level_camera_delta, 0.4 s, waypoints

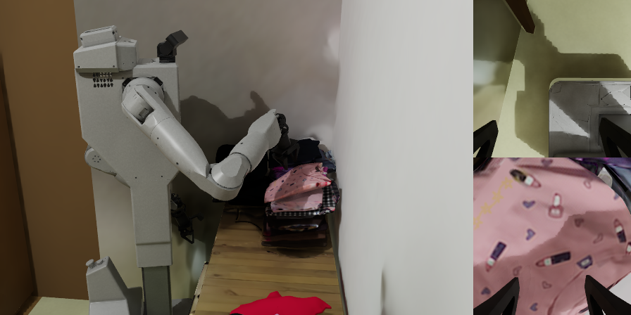R 223 722 1905, 32 93 16, 70 -35 62, 58. L -231 1235 2196, 37 93 5, 13 0 -99, 89. Base. Head -16 47. Camera 1026, 0 34 94, 100 0 0

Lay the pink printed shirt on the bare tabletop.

R501503497499501501501 L500500500500500500500 E500501
